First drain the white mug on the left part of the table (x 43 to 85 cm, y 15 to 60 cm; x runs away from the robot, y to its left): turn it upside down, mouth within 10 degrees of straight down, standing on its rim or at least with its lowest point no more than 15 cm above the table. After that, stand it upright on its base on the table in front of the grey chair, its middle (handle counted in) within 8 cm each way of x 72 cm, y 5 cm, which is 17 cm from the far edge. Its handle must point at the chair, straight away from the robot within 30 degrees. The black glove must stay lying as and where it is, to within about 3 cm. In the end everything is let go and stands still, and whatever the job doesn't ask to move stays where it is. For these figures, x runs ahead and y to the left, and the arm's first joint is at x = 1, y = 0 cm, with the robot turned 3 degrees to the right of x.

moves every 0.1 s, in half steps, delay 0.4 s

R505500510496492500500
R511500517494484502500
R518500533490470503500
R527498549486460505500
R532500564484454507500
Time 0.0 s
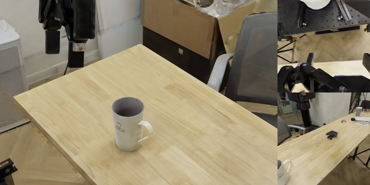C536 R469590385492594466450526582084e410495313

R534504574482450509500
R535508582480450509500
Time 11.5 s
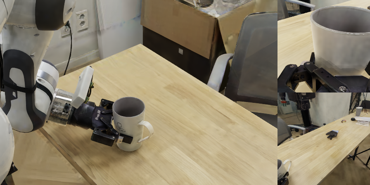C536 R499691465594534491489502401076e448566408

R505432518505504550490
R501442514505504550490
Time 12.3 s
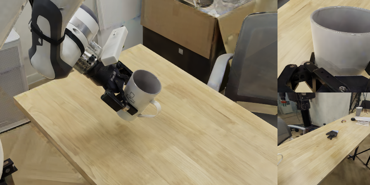C536 R501679476565575492480507402076e467545398

R493458516511498549490
R491460517511498549490
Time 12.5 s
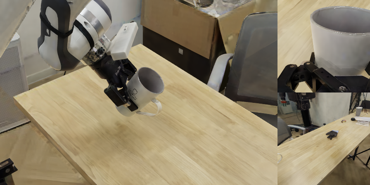C536 R501677478554584493477507403076e472542395

R491462519511498551490
R491464519513498551490
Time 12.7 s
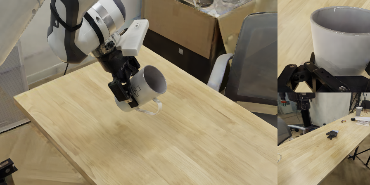C536 R502676479542590495474507404076e478541391

R489470523515498551490
R490474527515498553490
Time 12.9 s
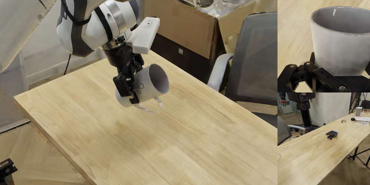C536 R502674480530595498472507404076e482540387

R488478529517498553490
R490478535517498553490
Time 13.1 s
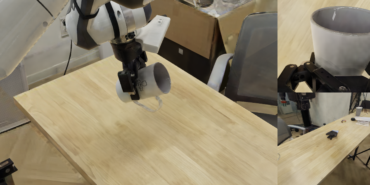C536 R502672480521598499470506405076e486540384

R490480537519500553490
R490480537517500555490
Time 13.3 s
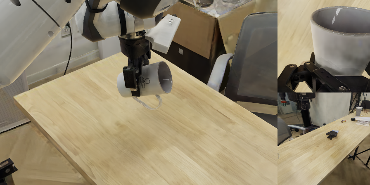C536 R502670481505600503468504405076e492541379

R490480533517500555490
R490478533517500555490
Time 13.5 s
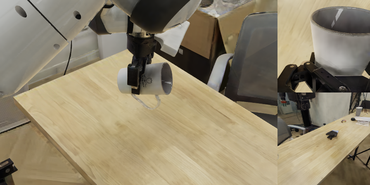C536 R501668482492599507466504406076e496544375

R488478533519500555490
R488476531519500557490
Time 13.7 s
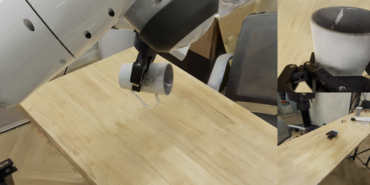C536 R501668483483598510465503407076e499547373

R486476529519500557490
R486476529521500557490
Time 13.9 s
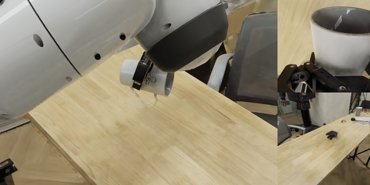C536 R501666484468593515462502407076e503553369

R486474527521502557490
R485474525523502557490
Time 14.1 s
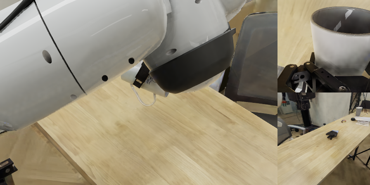C536 R501665485459589518461500408076e506556367

R485472521523504557490
R485470519523504557490
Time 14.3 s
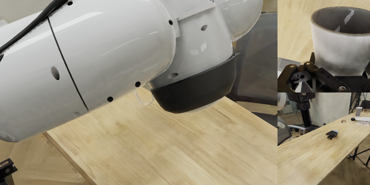C536 R501664486446581523459498409076e508563364

R483470515525506557490e496564502
R483468511525506557490e494556502
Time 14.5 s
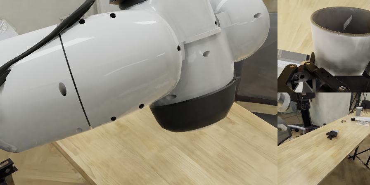C536 R501663486436572527457496410076e509569363

R482468505525508555490
R484470497525508551490
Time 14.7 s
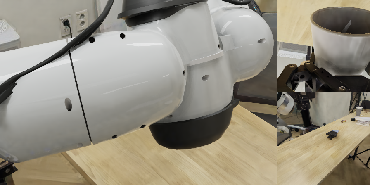C536 R501662486430565530456494410076e510573362

R483470489527510551490
R483466483529514550490e504538470
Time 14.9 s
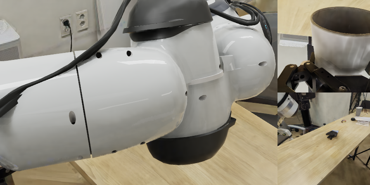C536 R500661487423553535454492412076e510578361

R480464473531516550490e511528455
R478466461533518548490
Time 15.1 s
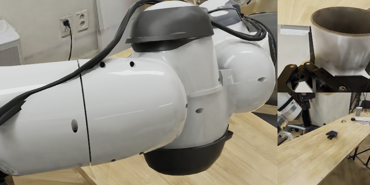C536 R500660486418541540452489413076e510582360

R471468442534520542490
R468468428536522540490e520514403
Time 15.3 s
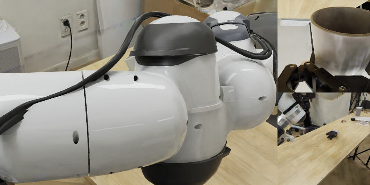C536 R499659485415526546449487415076e510587357

R465472420538524532490e520504401
R466478424533524522490
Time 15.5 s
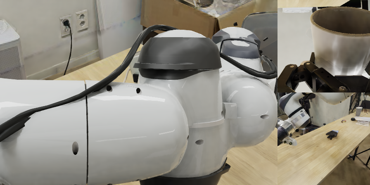C536 R499659483416513553446486417076e511590353

R466480434529520514490
R467478454525514511490e511480455
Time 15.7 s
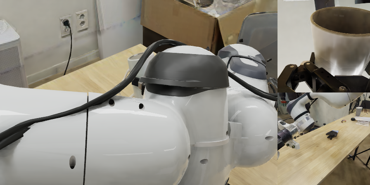C536 R498658478418500558443486419076e512592347

R470478464522512507490e509472477
R470482472520508503490
